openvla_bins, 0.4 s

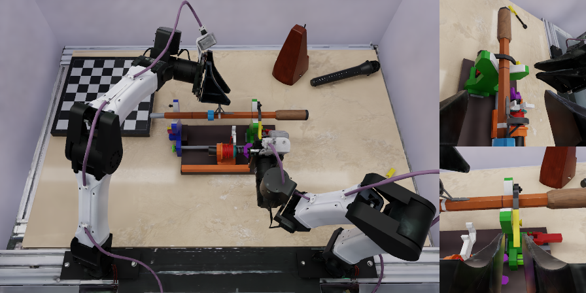R 108 -24 920, -2 -89 45, 100 2 7, 20. L 17 -144 941, 98 19 10, 0 47 -88, 86. Camera 957, -1 -48 -88

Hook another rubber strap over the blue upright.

160 139 118 90 127 158 59 128 128 128 128 128 128 254
